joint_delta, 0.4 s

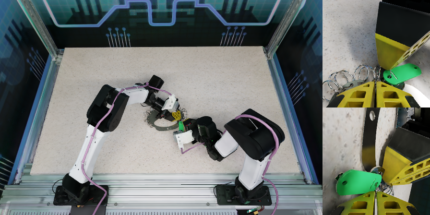R joints 34 104 18 55 0 -88, 306 -103 18, 71 47 -52, 46 26 85, 3. L joints -32 142 96 -27 63 70, 334 -74 16, -36 -82 -45, -92 40 0, 3. Camera -159 -2 953, 50 1 -86, 0 -100 -1

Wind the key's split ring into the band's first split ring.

R501490505483503501497 L499496497499493502513
